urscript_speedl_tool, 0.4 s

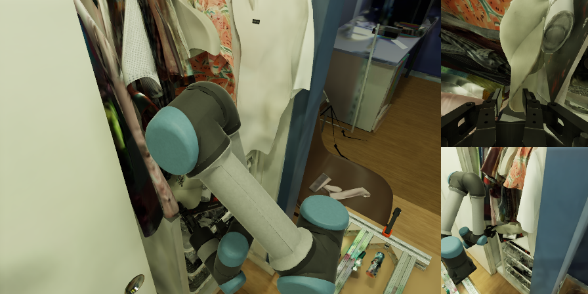R -131 793 643, -59 -14 80, 11 96 24, 30. Camera 846, 0 63 77, 100 0 0

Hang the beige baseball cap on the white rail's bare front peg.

speedl(in_tool([0.000, -0.004, 0.001, -0.01, 0.00, 0.00]), a=5)
rq_move(255)
